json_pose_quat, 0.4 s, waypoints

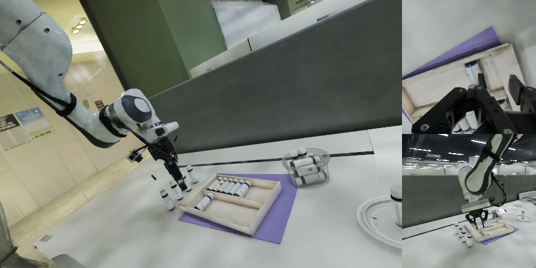R 543 127 89, -10 -22 -97, 58 78 -24, 31. Camera 160 -340 374, 75 61 -24, 51 -78 -38
{"arm": {"position": [0.543, 0.127, 0.089], "rotation": [0.013, -0.307, -0.944, 0.123], "gripper": 0.031}}

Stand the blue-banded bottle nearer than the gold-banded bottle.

{"arm": {"position": [0.552, 0.083, 0.066], "rotation": [0.231, -0.127, -0.965, -0.007]}}
